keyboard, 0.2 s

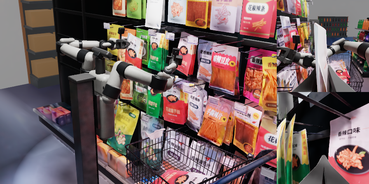R 243 457 2039, 17 -54 82, 99 13 -12, 0. L -53 414 2064, 60 -15 -78, -79 0 -61, 13. Base. Camera 1768, 0 34 94, 100 0 0

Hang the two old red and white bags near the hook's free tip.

R> a34 r2 s30 z40 L> d14 f10 s6 k4 e1 l3 x13
